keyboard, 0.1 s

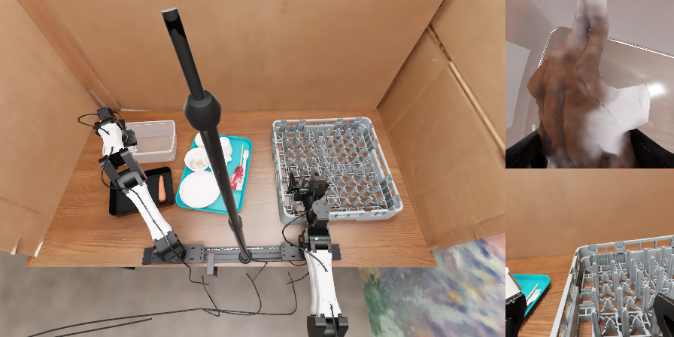R 209 811 411, -10 3 99, 98 15 10, 92. L -581 947 642, -19 93 30, 93 7 37, 54. Camera 1018, 1 88 48, 100 -1 0

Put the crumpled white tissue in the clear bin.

L> z23
